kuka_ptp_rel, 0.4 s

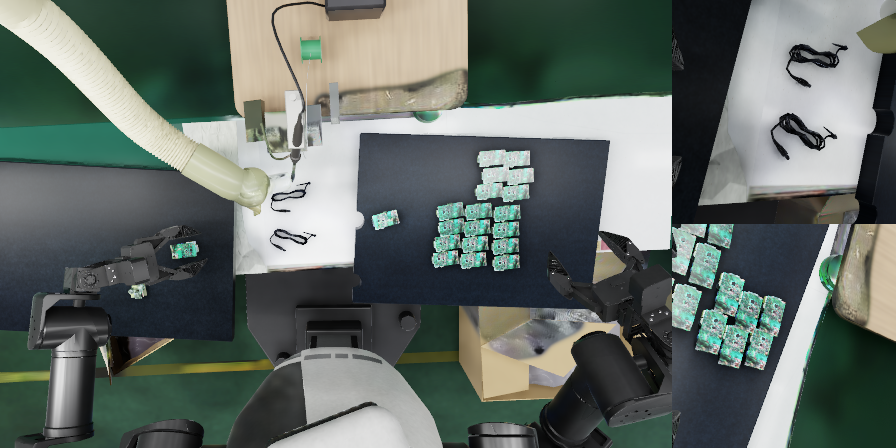R joints 26 -24 -45 -145 33 70 98, 270 -442 259, 53 23 -82, 38 -93 -1, 92. L joints 39 44 18 -106 4 -5 -72, 224 294 81, 9 -72 -68, -98 -18 5, 55. Camera 453 -4 1176, -16 0 -99, -1 -100 0

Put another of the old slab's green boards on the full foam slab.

L: PTP_REL {A1 3.43, A2 1.69, A3 7.05, A4 3.41, A5 -0.27, A6 -7.18, A7 -3.57}
L: GRIP(55.5)
